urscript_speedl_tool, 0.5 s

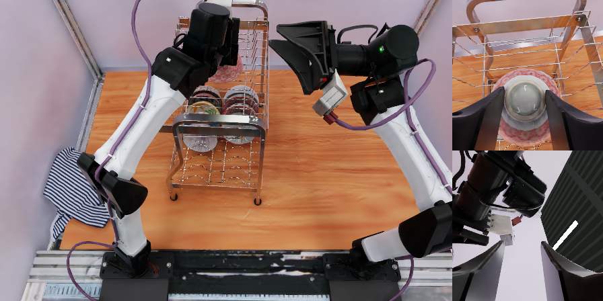R 85 420 484, -99 -13 -5, 14 -94 -32, 41. L -30 555 625, 15 36 92, 98 3 -18, 50. Camera 962, -2 86 51, 100 3 0

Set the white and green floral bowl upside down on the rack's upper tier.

speedl(in_tool([0.000, 0.000, 0.000, 0.00, 0.00, 0.00]), a=5) # right
rq_move(131) # right
speedl(in_tool([-0.002, 0.001, 0.001, -0.01, 0.00, 0.01]), a=5) # left
rq_move(34) # left
